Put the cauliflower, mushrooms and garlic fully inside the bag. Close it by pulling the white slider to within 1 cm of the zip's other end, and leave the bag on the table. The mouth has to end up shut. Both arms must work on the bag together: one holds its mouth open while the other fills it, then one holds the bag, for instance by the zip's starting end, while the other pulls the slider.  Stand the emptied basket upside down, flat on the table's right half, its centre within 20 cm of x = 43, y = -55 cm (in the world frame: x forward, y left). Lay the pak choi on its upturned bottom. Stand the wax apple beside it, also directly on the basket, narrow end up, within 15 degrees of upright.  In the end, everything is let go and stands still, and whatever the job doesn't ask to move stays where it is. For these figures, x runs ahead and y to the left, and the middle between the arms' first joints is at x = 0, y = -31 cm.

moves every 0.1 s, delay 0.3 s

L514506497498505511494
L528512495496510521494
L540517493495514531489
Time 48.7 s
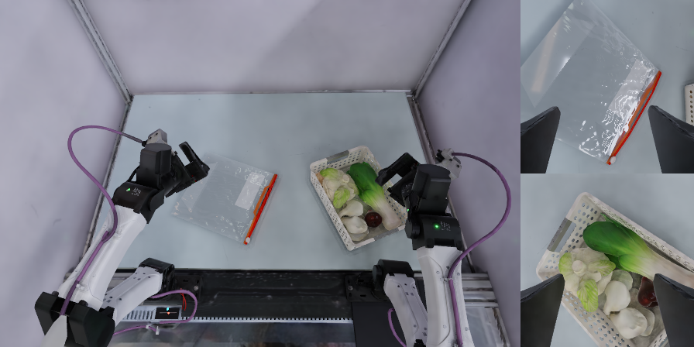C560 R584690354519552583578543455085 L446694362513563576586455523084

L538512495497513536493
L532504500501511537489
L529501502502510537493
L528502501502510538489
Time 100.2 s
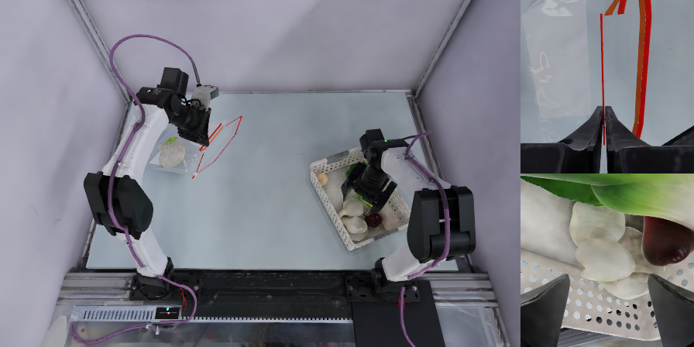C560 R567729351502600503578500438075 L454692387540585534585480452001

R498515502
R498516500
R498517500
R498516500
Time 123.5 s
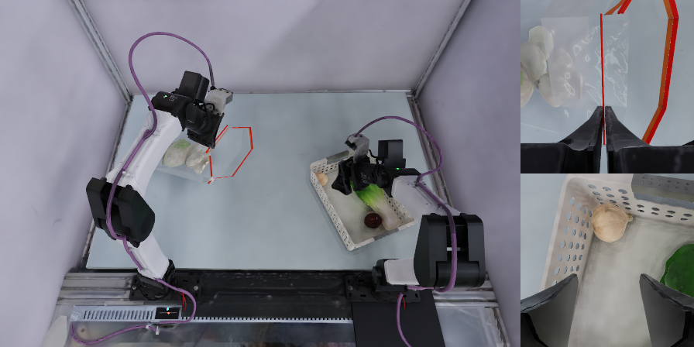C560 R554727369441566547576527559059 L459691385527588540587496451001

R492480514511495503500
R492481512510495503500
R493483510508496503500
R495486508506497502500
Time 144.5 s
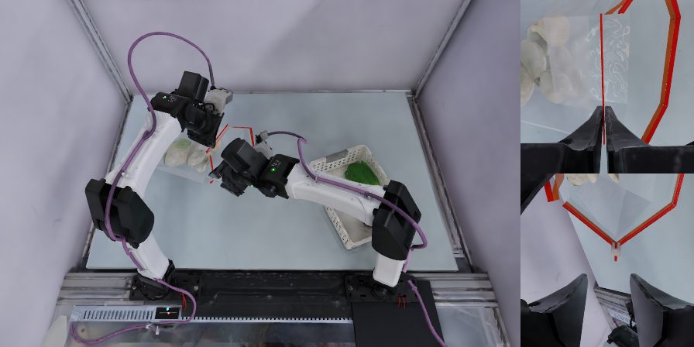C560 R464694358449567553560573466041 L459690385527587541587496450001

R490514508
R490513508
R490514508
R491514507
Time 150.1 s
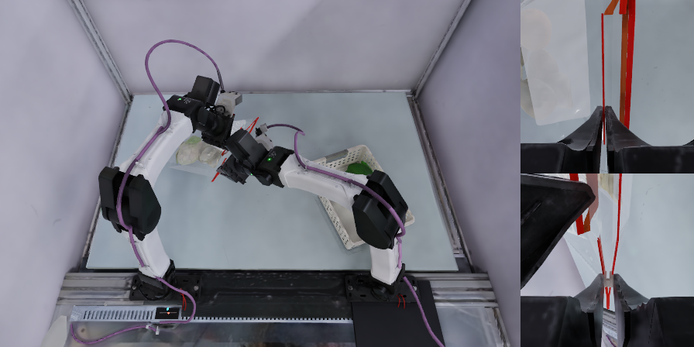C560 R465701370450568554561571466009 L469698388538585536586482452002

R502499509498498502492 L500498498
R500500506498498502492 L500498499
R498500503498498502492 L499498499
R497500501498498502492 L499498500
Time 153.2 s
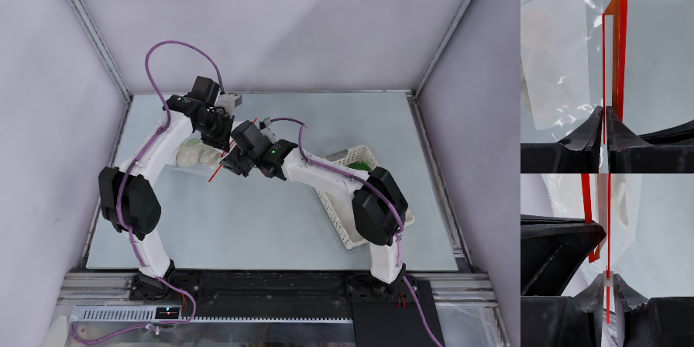C560 R466701374449567553560573465009 L471696387541585534585479451014

R503499499 L467485484509499511500
R502499499 L452489470517500517510
R502499499 L440494460525501521508
R502499499 L432501457532502525512
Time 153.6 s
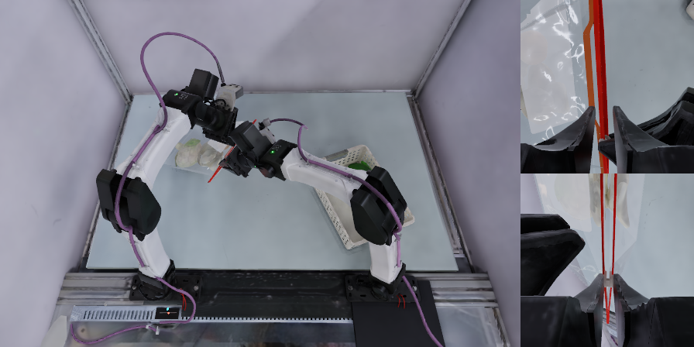C560 R466701374449568553560572465009 L472690387544582538583479449019

R502499499 L432503463537502527508
R502499499 L441509471539502528511
R502499499 L451514476539502529507
R502499499 L469524482539501529505
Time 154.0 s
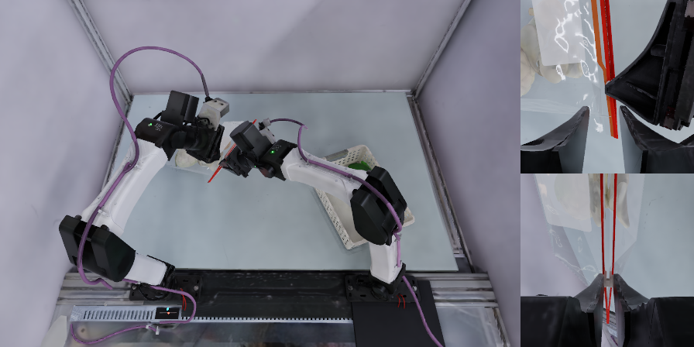C560 R466701374449568553560572465009 L458685369537574556582502443033

R502499499 L482530487539499529500
R502499499 L494536491540497528500
R501498499 L499536494541493526500
R501498500 L490522504532488519500
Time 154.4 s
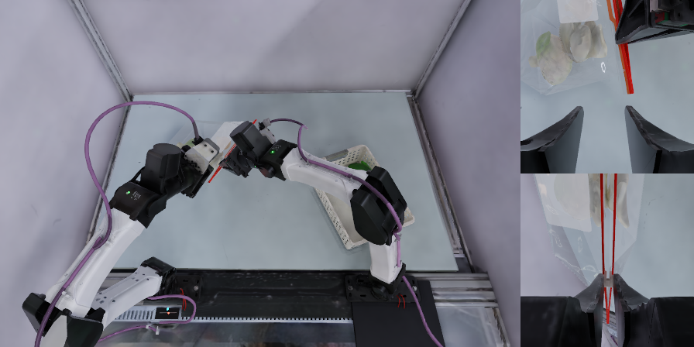C560 R466701374449568553560572465009 L453689355534555576571538441039

R501498500 L480506512523483512500
R501498500 L471492518515480506500
R500497500 L472496514510483505500
R500498500 L475506509505486507500
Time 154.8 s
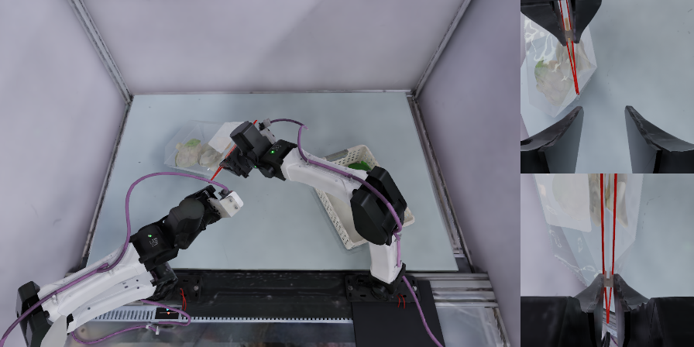C560 R466701374449568552560572465009 L460698351534535587558565451039

R500498500 L476510507503488508500
R500498500 L479511506502489508500
R500498500 L483510504501491506500
R500498500 L488505502501493504500
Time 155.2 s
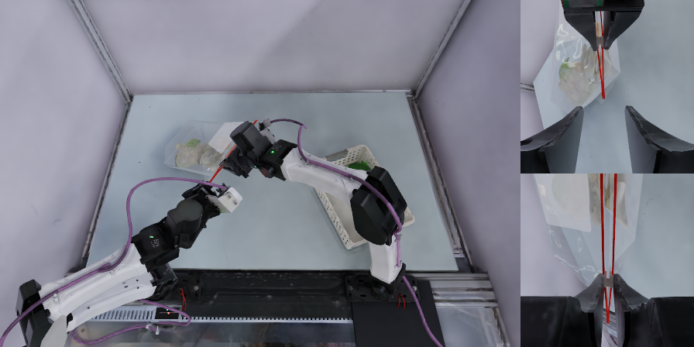C560 R466701374449568552560572465009 L457696353528529591561568459039

R500498500 L492501501501496502500
L496500500
hold
L500502500
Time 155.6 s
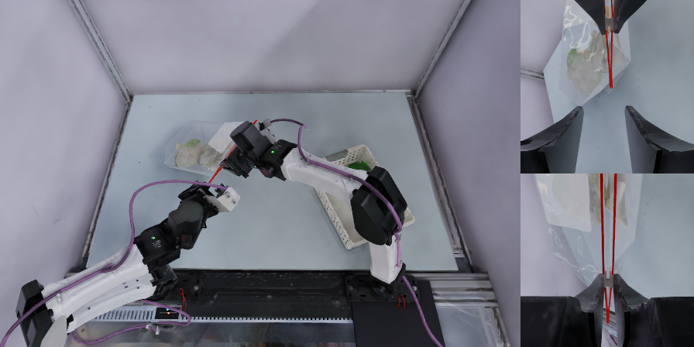C560 R466701374449568552560572465009 L453697354521529593561571464039

L501502499
L501502499
L502502499
L502502499
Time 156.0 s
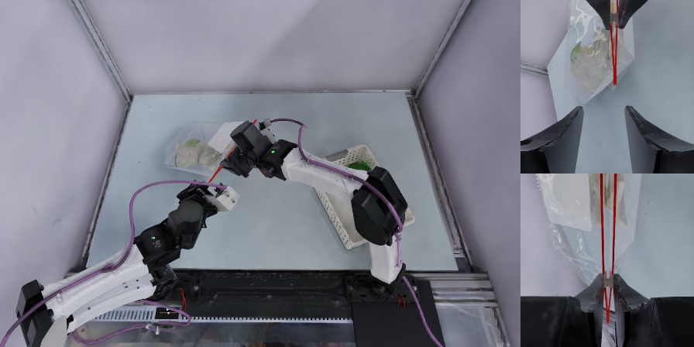C560 R466701374449568552560572465009 L453698354520529594561571465039

L502502500
L501501500
L506503505499501500495
L511505509499501500495
L511504510
L512501511
L510495511502500496500
L510491512504500495500
L509491510503500496500
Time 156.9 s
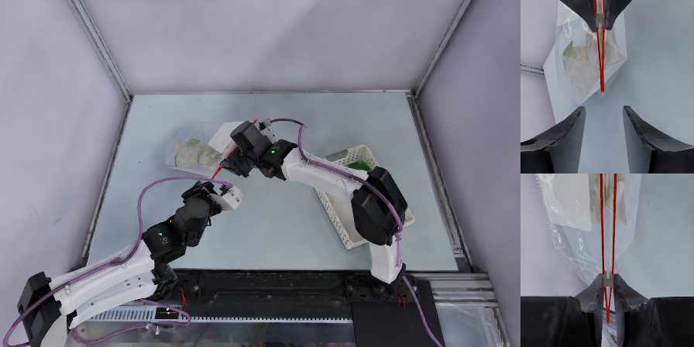C560 R466701374449568552560572465009 L455702356519534592557573462035

L509491509503501496500
L508490509503501496500
L508488511503501496500
L509489512503501497500
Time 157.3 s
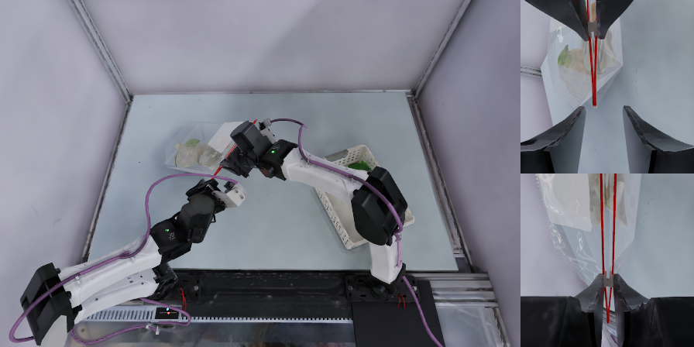C560 R466701374449568552560572465009 L457703358519533592558572462035

L508488509503501497500
L508485507503501496482
L506483505504501496482
L506483505504500496487
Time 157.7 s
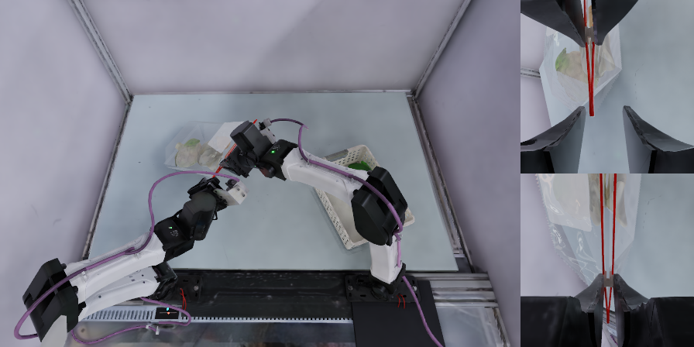C560 R466701374449568552560572465009 L458704360519534592558572462033

L505484505503500496500
L506484504503501496500
L505485504503501496500
L505487503503501497500
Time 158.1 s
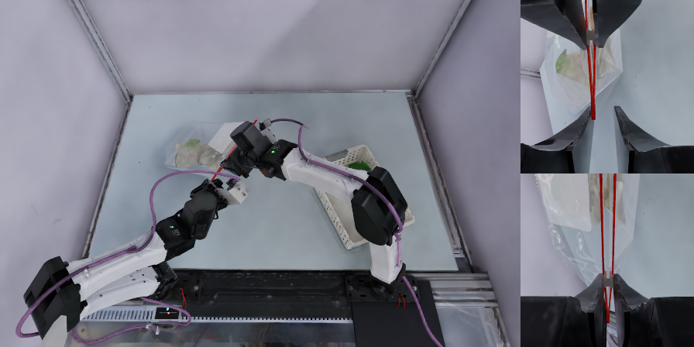C560 R467701374449569552560571465009 L458704361519533592558572462018

L502493502502500498482
L500496501501500499482
L500498500500500500490
hold
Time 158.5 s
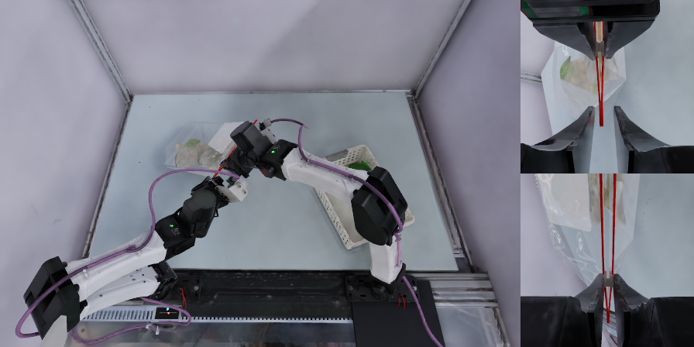C560 R467701374449569552560572465009 L459700361520530593560571464006

hold
hold
hold
hold
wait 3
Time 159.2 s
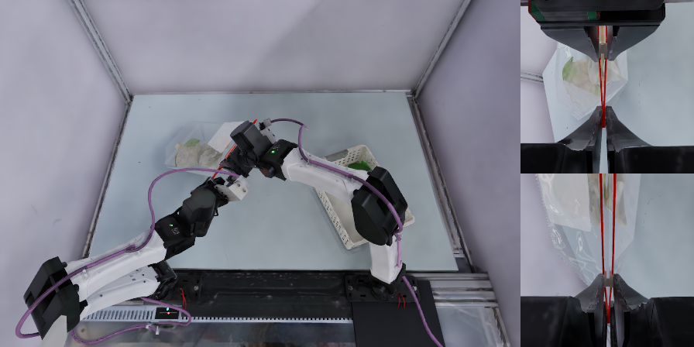C560 R466701374449568552560572465009 L459700362520530593560571464002

R507501510
R513501521
R517501529
R521501536
R522501541 L499502500
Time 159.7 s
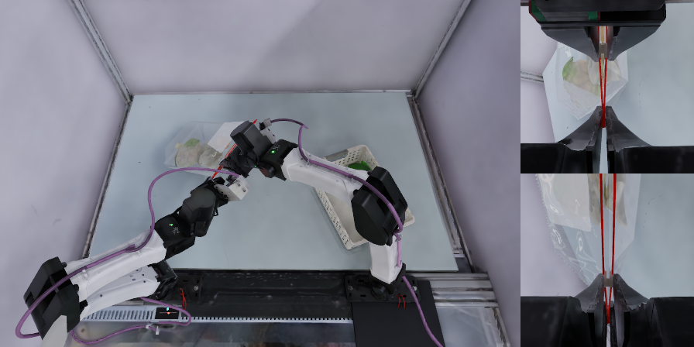C560 R467701375448568552559572464009 L459700362520530593560571464002

R521501542 L497503500
R520503542 L497505499
R520504542 L498506499
R520504542 L498506499
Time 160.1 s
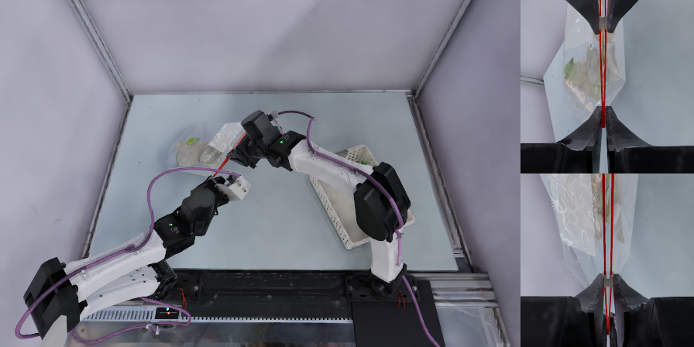C560 R473700383448568552559573464009 L459699362521529593560571464002

R520505542 L498506499
R521505543 L498506499
R521505543 L499506498
R520505540 L499506499
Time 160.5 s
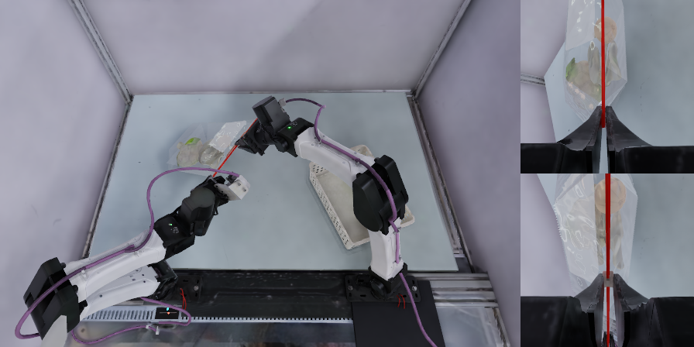C560 R478699394447568552559573465009 L459698362521529593560571464002

R518506536 L499506498
R514506528 L499506499
R512506524 L500506498
R511505523 L500506499
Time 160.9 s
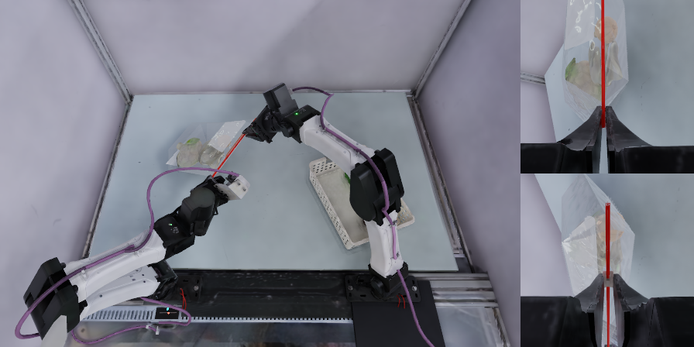C560 R484699404447568551559573465009 L459698362520529594561571465002

R509505520 L500505499
R509504520 L499505499
R508504519 L500504499
R508503519 L500503499
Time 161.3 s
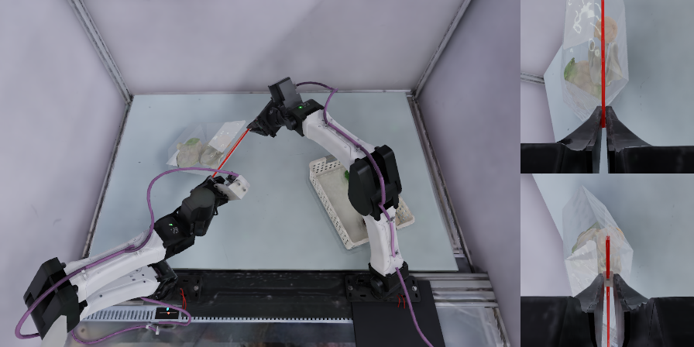C560 R486700408448568551560572465009 L459699362520529593561571465002

R508503519 L499503500
R508503519 L499503500
R508503519 L499503500
R507503517 L500502499
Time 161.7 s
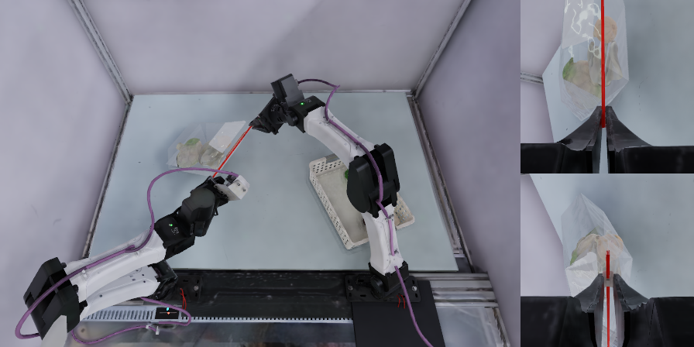C560 R487700410448568551560572465009 L459699362521529593561571464002

R506503515 L500502499
R504503512
R503503511 L499502500
R503503511 L499502500
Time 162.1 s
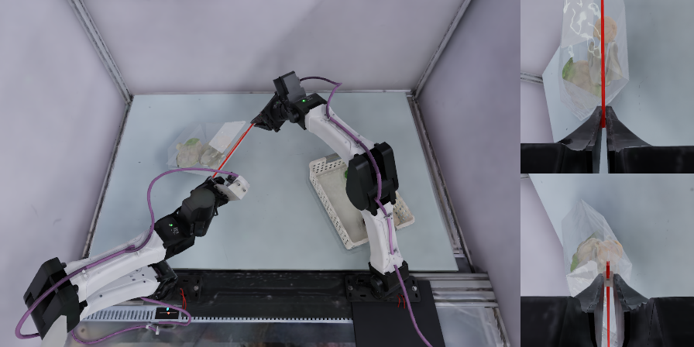C560 R489700412448568551560572465009 L459699362521529593561571464002

R504503511
R503503510
R502502507
R502501505
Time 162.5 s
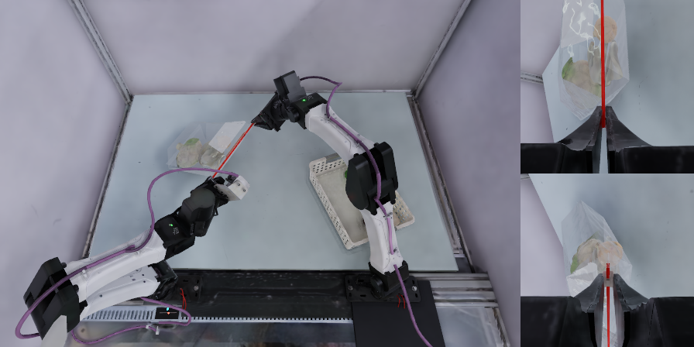C560 R489700413448568551560572465009 L459700362520529593561571465002

R503500505
R503499505
R503499504
R503499504
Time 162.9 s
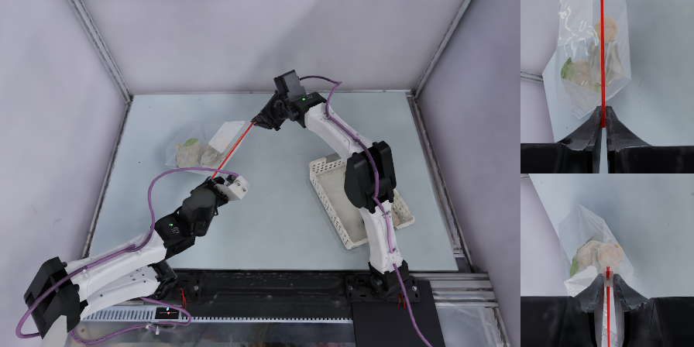C560 R488701414447568550560572465009 L459700362520530593561571464002

R503499504
R503499504
R503499504
R503499504
R503499504
R503499504
R502499504
R502499503
R503499503501501500517
R503498502501501500517
R506494498501501500525
R502492486499498500512 L501496501
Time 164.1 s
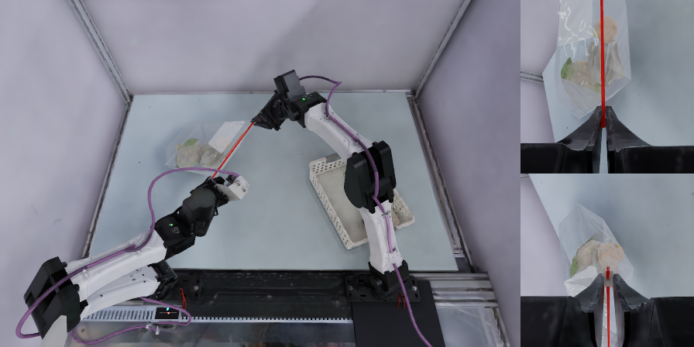C560 R488701414447568550560572465009 L459700362520530593561571464002

R499490465497493499508 L501492504503499496498
R501487450495490497500 L499491507505499495498
R513488437494486492500 L493497511505499495498
R524488432494482488500 L488502514505499494498
